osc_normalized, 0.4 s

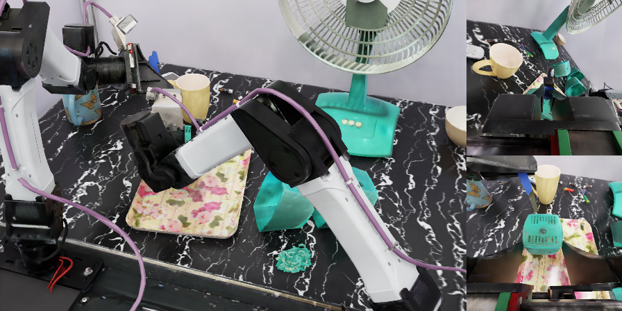R 311 190 71, 94 23 -26, 24 -97 1, 86. L 404 238 162, 61 -78 -13, -59 -56 58, 11. Camera -475 -183 714, 76 23 -61, 30 -95 0

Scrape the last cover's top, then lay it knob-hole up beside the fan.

[0.003, 0.001, -0.009, 0.000, 0.000, 0.000, -0.91, 0.000, 0.000, 0.000, 0.000, 0.000, 0.000, 1.00]
